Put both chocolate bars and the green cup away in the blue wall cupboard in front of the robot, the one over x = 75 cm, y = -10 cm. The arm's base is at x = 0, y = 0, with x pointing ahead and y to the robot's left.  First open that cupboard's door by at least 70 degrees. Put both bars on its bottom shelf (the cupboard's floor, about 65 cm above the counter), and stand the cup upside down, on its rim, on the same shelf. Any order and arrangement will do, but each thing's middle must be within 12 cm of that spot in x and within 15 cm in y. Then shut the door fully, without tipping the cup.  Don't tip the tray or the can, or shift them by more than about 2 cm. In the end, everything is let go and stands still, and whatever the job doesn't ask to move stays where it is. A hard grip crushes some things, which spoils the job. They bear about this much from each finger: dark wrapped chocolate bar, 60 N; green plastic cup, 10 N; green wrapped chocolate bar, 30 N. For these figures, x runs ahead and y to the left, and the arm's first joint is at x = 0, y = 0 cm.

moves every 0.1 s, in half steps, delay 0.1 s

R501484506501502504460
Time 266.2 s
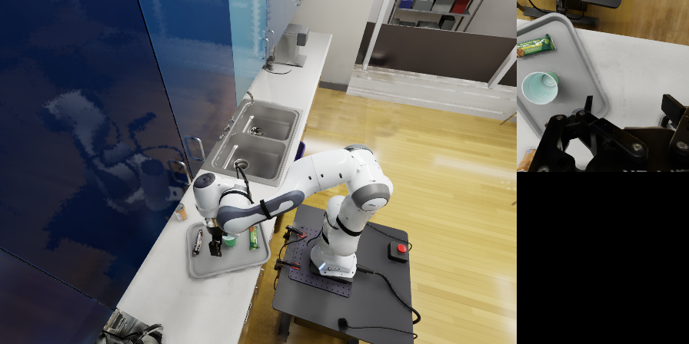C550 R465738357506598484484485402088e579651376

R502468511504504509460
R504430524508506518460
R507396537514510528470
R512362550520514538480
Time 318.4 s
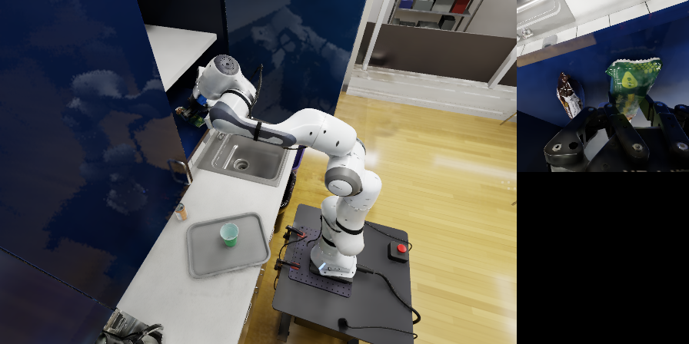C550 R432655453448578536442499419037e568652388

R501498504
hold
hold
hold
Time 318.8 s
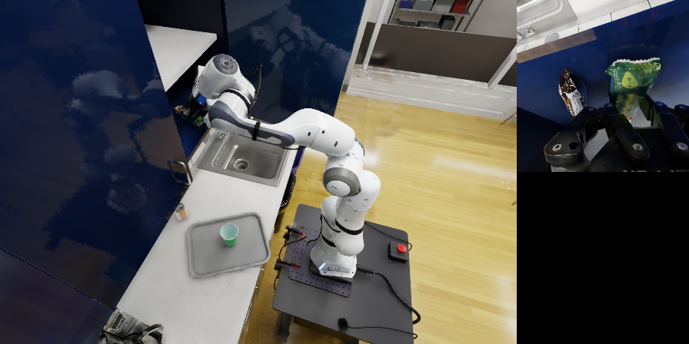C550 R432655454449577537441500419037e568652388

R502500500500500500520
R502500499500500500520
R502500499500500500517
R502500499500500500508
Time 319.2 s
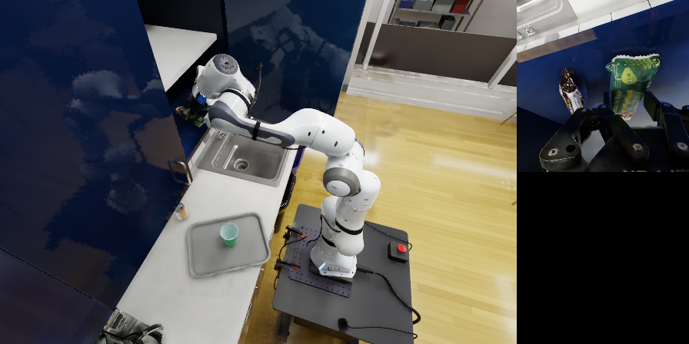C550 R432655454449577537441500419053e568652388

hold
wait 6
R513488491501500502500
R523474481505500505500
R554462456504500509500
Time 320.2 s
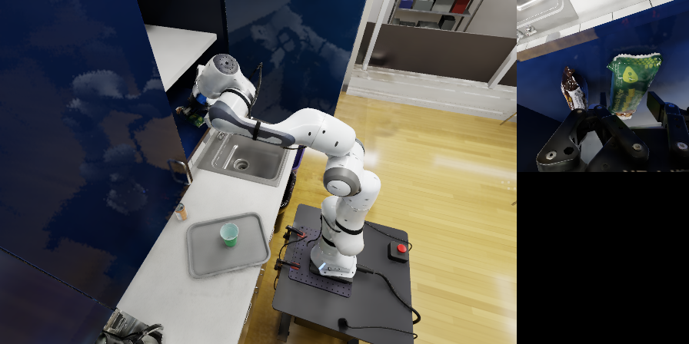C550 R432654454449577538441501419057e569652388

R582456434503500513500
R615470407500496510500
R641488388496494507500
R651510378495492503500
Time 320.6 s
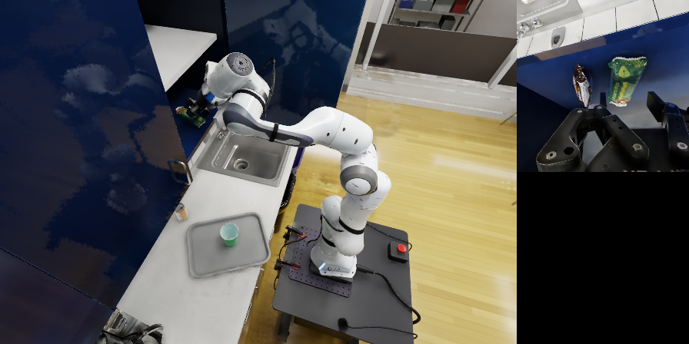C550 R440646448446573542441503419057e579651388

R654526375496490499500
R635566379506484485531
R615598382513478472531
R574632401520472460528
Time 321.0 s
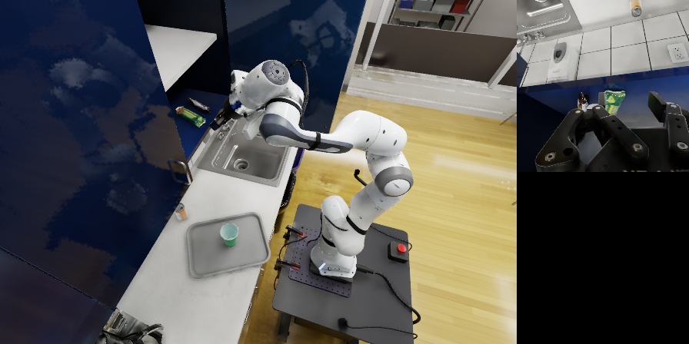C550 R465646429447575539448507415065e604654389

R538650419526468453519
R509658438529464447509
R492660447530464444500
R486656449530462444500
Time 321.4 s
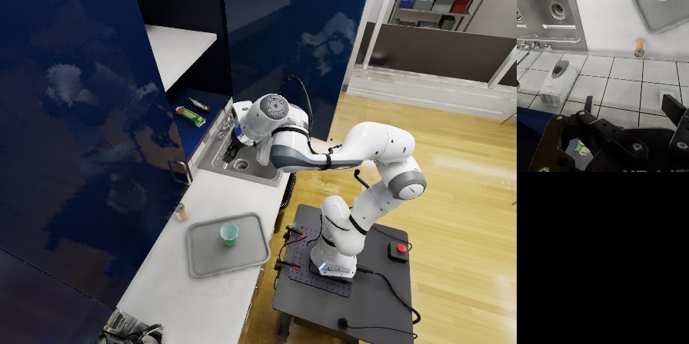C550 R473666416460581542465529411088e611656388

R482650448531462442500
R482646448531462442500
R482644448531464442500
R482644448531464442500
